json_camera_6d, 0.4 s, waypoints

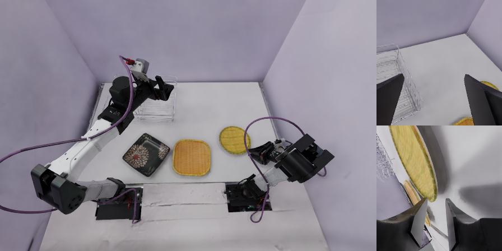R 339 145 874, -53 -24 82, 36 81 47, 28. L -107 -174 677, 53 -69 49, 83 31 -47, 88. Camera 852, 2 -52 -85
{"right": {"position": [0.339, 0.145, 0.874], "rotation": [0.770, -0.537, 0.344, 0.357, 0.810, 0.465], "gripper": 0.028}, "left": {"position": [-0.107, -0.174, 0.677], "rotation": [-0.174, -0.652, -0.738, 0.828, 0.308, -0.468], "gripper": 0.088}}

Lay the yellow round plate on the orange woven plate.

{"right": {"position": [0.319, 0.131, 0.902], "rotation": [0.776, -0.545, 0.317, 0.365, 0.798, 0.479], "gripper": 0.027}, "left": {"position": [-0.107, -0.174, 0.677], "rotation": [-0.174, -0.652, -0.738, 0.828, 0.308, -0.468], "gripper": 0.088}}
